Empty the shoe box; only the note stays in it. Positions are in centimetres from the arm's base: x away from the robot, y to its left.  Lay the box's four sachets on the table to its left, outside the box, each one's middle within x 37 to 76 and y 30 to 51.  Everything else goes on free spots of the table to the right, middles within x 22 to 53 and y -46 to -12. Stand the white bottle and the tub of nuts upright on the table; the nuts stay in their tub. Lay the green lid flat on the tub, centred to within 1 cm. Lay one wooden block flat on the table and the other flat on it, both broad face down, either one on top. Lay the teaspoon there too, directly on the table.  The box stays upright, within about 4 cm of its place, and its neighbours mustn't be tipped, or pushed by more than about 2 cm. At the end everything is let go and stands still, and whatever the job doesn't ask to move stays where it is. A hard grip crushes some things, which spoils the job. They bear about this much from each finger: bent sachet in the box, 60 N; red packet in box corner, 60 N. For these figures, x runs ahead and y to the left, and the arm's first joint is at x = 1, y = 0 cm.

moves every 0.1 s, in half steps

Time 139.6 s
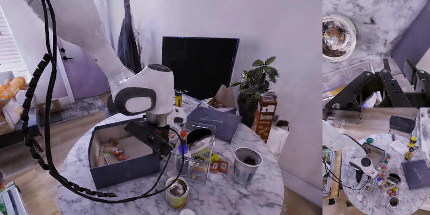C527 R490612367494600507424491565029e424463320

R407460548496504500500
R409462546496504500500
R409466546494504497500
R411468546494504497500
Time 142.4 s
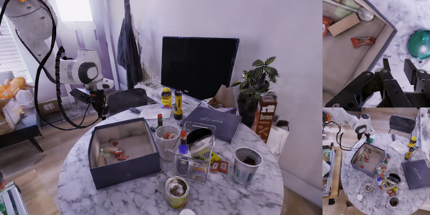C527 R414606435496600504424494565029e404468340

R441508553491504493500
R441512555491506493500
R441514557491506493500
R443514555491504493500
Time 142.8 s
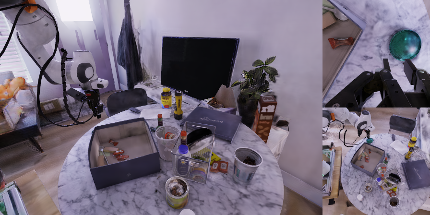C527 R403608445496600503424495565029e402473347

R443520555491504493500
R445526555493504491500
R447528555493504491500
R455536548493504491500
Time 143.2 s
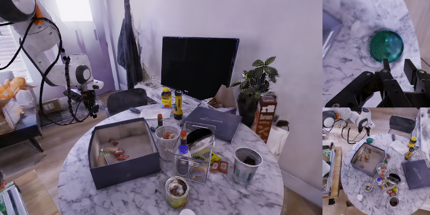C527 R393613453496600503424495565029e399480354

R466540541493504491500
R477538532493504491500
R486532525493504491500
R492524517493504489500
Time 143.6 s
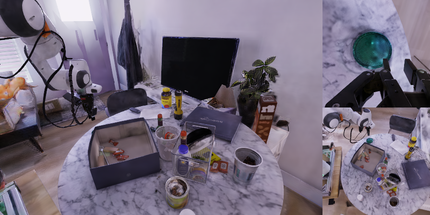C527 R387620459496600502424495565029e397487360

R497512512493504489500
R501508506493504489500
R506504501493504489500
R510504497495504489500
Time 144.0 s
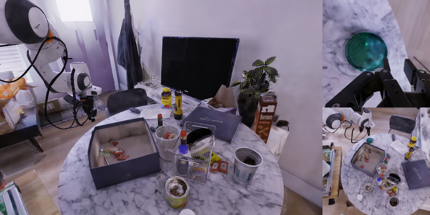C527 R385624461495600501424496565029e397491363

R511506495495504489500
R511506493495504489500
R511504495495504489500
R511498495497504490500
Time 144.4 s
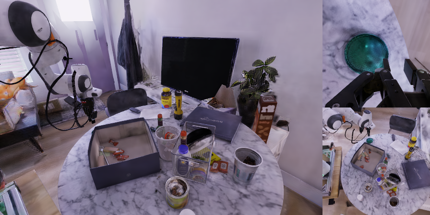C527 R385627461495600500424496565029e397493364

R512494497497504490500
R512490497497504490500
R512488497497504490500
R512486495497504490500
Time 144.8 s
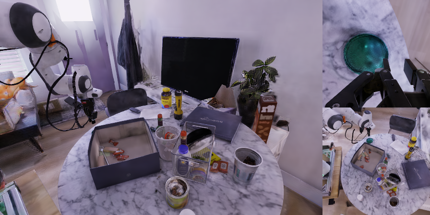C527 R385627461496600501424496565029e396494364

R513486493497504490500
R509488493497502490500
R507488491497502492500
R503488492
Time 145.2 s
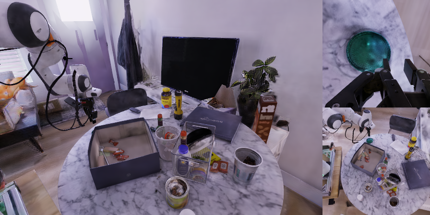C527 R386627461500600500425500566029e395493364

R503488492
R503490494
R503494494
R503500494
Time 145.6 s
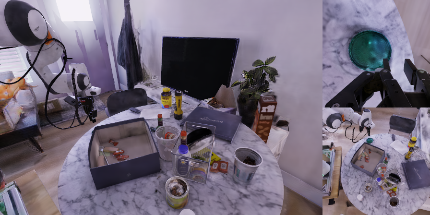C527 R387625461501600499426501567029e395493364

R501502494
R499504494
R498502496
hold
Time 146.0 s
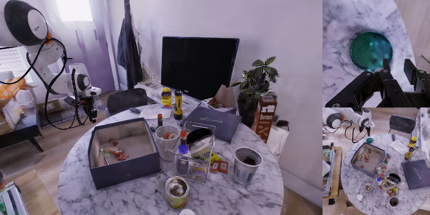C527 R387626460501600499426502567029e395493364

hold
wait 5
R499528506
R501550510
R501554512
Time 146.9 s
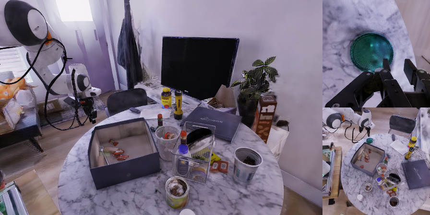C527 R387627460501600499425501567029e395493364

R501564514
R503562516
R502558520
R504552522
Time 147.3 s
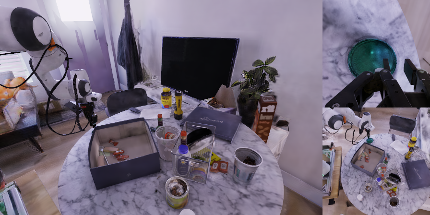C527 R386634459500600498425501566029e395496366

R504540522
R504532522
R504528522
R504526522
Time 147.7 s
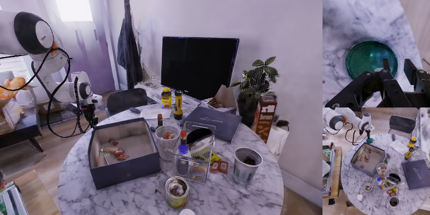C527 R386637459500600498425501566029e395499367

R504526520
R504528518
R504528518
R504528518
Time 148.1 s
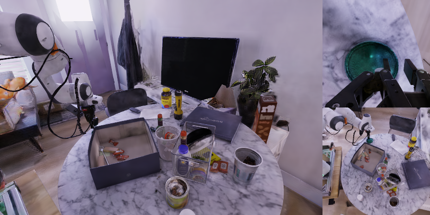C527 R386638459500600498425501566029e395499368

R504528520
R504528520
R504528520
R504524520
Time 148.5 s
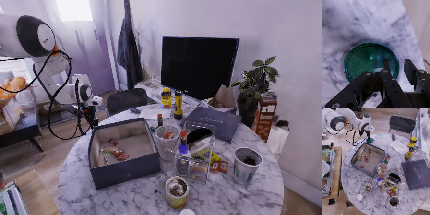C527 R386640459500600498425501566029e395500368

R504522520
R504518520
R504518520
R505516516
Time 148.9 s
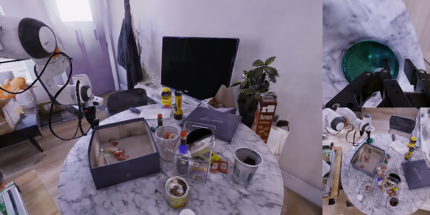C527 R387641460500600499425501567029e395502369

R503512512
R501508506
R500510500
R498510496
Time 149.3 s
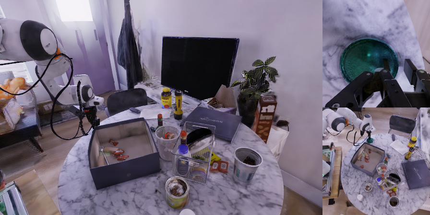C527 R387641462500600500425500567029e395503369

R499510494
R499508494
R499502494498500500470
R499496494498500502470
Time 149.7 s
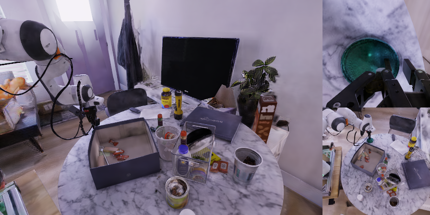C527 R387641462501600500425500567021e395503369

R499496492498500502473
R497498492498500502483
R497496492498500502493
R497496492
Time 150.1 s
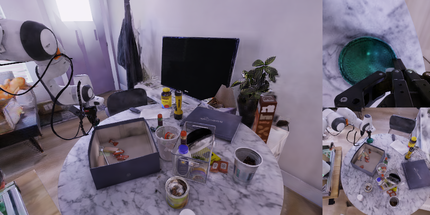C527 R387641462501600500425500567003e395503369

R497496492
R497496492
R497496492
R497496492
R497496492
R497496492
R497496492
R497496492
R497496492
R497496492
R497496492
R499496494
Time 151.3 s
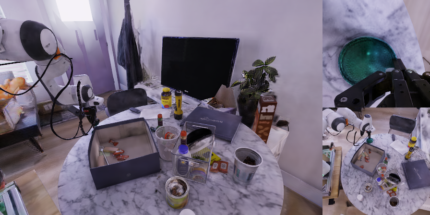C527 R387641462500600499426501567003e395503369

R500496496
R502496498
R502496500
R502496502
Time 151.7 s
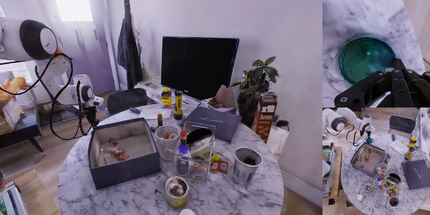C527 R387641461500600499426501567003e395503369

R502496504
R502496504
R502496504
R502496504
R502496504
R500498502
hold
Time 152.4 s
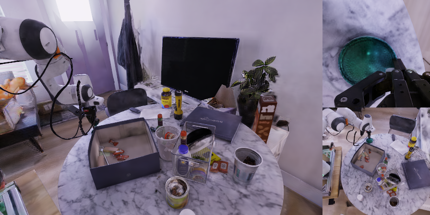C527 R387640461500600499425500567002e395502369

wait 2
R500478500
R500454500
R500408500
R500372498
R512348483
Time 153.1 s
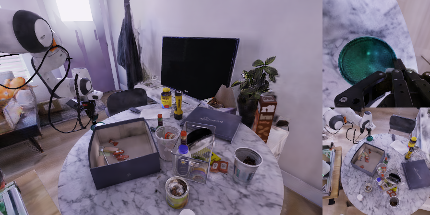C527 R387629463500600500425500567002e395496365

R523340466
R548366436
R568394414
R577432405
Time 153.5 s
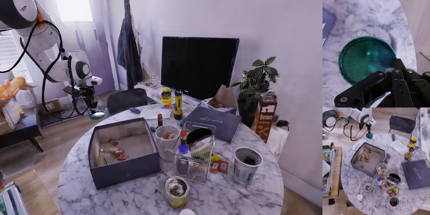C527 R394608457500600499425501567002e397481356

R575456404
R566468414
R559474423
R559478429
